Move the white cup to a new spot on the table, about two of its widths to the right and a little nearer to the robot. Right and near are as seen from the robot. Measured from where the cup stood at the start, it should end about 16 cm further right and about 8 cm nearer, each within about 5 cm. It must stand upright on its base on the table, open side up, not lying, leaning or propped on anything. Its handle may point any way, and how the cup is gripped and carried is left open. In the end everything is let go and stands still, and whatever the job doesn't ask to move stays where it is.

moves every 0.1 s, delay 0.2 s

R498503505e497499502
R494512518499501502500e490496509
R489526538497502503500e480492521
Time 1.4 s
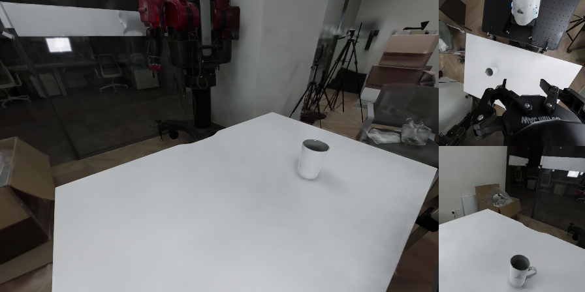C531 R547494302522597513443524422088e635423234

R487544562495503505500e468489535
R489563584494504506500e457488550
R496581600494505507500e450490563
R507595608495506507500e448494575
R509572578496504504500e462498558
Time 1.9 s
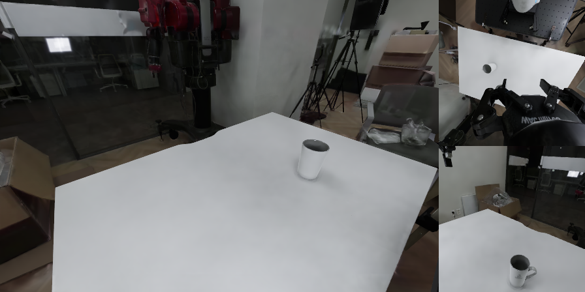C531 R542508322515599508437515424088e626421244

R519578576497504503500e464504562
R528583577499505504500e468510566
R542593584501506505500e470516573
R537572562501504503500e478514556
R545575555501504501500e482518557
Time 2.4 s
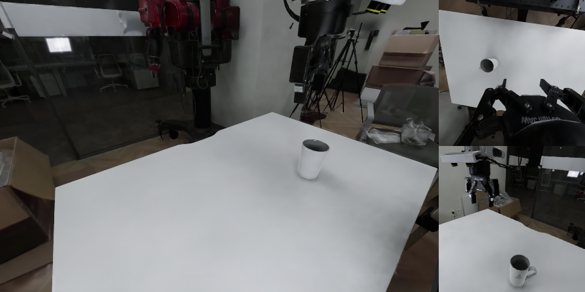C531 R550540354507600502429507430088e613421268

R547572547502504501500e487521555
R551570543503504501500e491523553
R549563535503503501500e494522547
R537547524e496517534
R521525513e498510518
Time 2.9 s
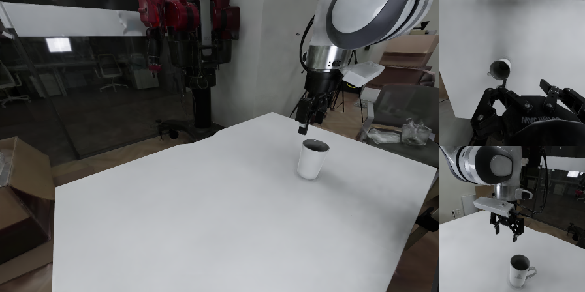C531 R569569372506600503423506437088e607428287

R507508506
R501497504
R500494504
R500495503
R501495502
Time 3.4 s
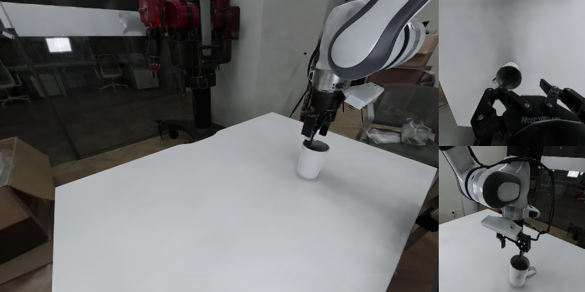C531 R574576374506600503422506438088e606431295

R501496501
R501496501
R502497500
R502498499
R502499498
